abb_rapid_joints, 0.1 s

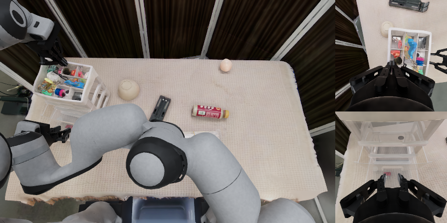R joints 35 71 62 -73 -96 94 73, 359 424 89, 57 -12 -81, -21 -98 -1, 38. L joints 3 13 13 -108 -12 118 77, 588 378 255, 1 -13 -99, -98 19 -3, 1. Camera 141 -28 843, 37 -1 -93, -2 -100 0
T_ROB_R: MoveAbsJ [35.2,71.4,62.1,-72.7,-95.8,94.4,72.6], vmax, fine, tool0;
T_ROB_R: g_MoveTo 38.3;
T_ROB_L: MoveAbsJ [3.1,12.6,12.7,-108.4,-11.8,118.4,77.1], vmax, fine, tool0;
T_ROB_L: g_MoveTo 1.4;

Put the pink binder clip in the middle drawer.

T_ROB_R: MoveAbsJ [40.1,77.1,61.2,-62.0,-96.1,96.0,68.5], vmax, fine, tool0;
T_ROB_R: g_MoveTo 50.2;
T_ROB_L: MoveAbsJ [3.3,14.1,12.5,-110.2,-12.2,120.0,78.4], vmax, fine, tool0;
T_ROB_L: g_MoveTo 0.0;
